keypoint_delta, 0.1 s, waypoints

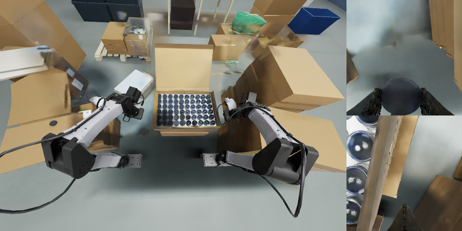R 367 651 242, -9 96 26, 96 1 29, 0. L -229 628 224, -4 99 9, 98 5 -17, 39. Camera 752, 1 94 34, 100 -1 0

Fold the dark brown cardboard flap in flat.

R500500500500500500500500500 L544491503507496510517500518
